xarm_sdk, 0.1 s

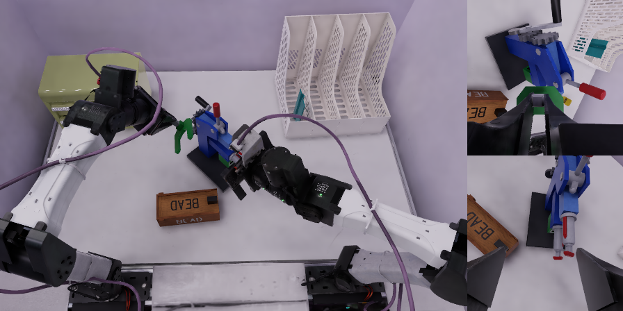R 236 -31 228, 70 59 -40, 70 -69 18, 86. L 348 143 266, 63 -34 -70, 38 -65 66, 12. Camera -165 16 952, 51 -4 -86, -4 -100 2
right.set_servo_cartesian([235.8, -30.7, 228.2, 155.4, -63.7, 67.6])
right.set_gripper_position(839)
left.set_servo_cartesian([347.7, 142.7, 265.6, 136.9, -16.4, 45.0])
left.set_gripper_position(116)

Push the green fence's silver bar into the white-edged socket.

right.set_servo_cartesian([239.2, -10.3, 266.6, 114.6, -65.3, 118.1])
right.set_gripper_position(850)
left.set_servo_cartesian([311.8, 107.0, 290.8, 135.7, 6.9, 46.0])
left.set_gripper_position(0)
